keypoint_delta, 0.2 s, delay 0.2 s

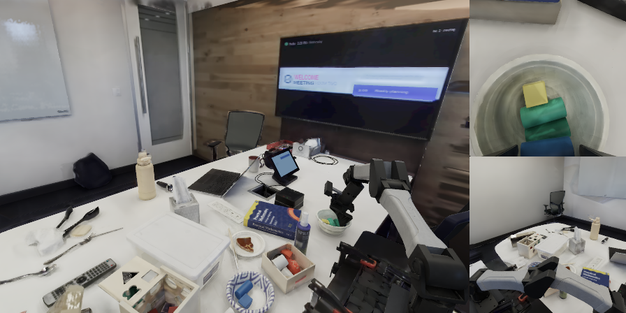R 513 612 890, -30 93 19, 37 -7 92, 74. Camera 669, 1 34 94, 100 -3 0

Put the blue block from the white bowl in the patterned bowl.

R499502498501499497501501498
